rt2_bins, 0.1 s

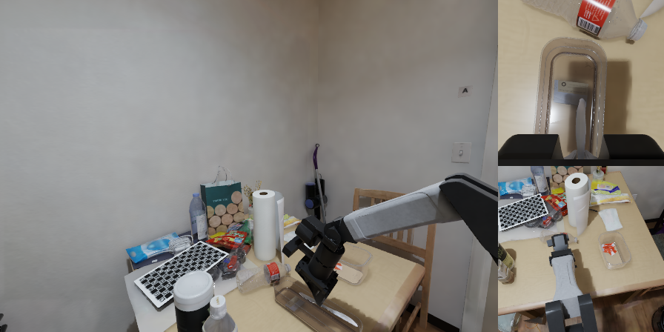R 447 7 58, 41 -2 -91, 13 -99 8, 8. Camera 164 455 525, 79 -60 -14, -61 -79 -4

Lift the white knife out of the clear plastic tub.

0 130 121 130 128 126 128 255
